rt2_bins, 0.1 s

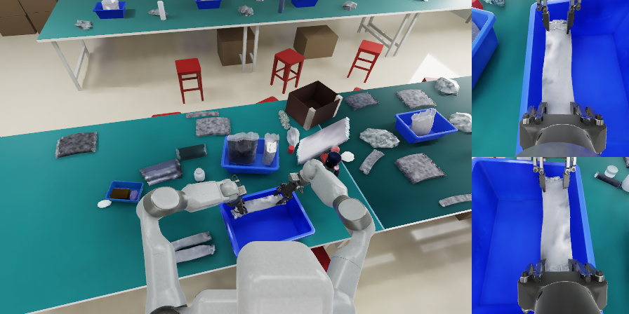R 615 -194 133, -6 46 -88, 95 29 9, 44. L 564 -31 132, 20 -37 -91, -95 -30 -9, 44. Camera -62 53 1345, 63 -2 -78, 0 -100 2

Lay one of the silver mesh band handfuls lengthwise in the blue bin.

0 129 127 117 128 128 128 255 128 127 117 128 128 128 255
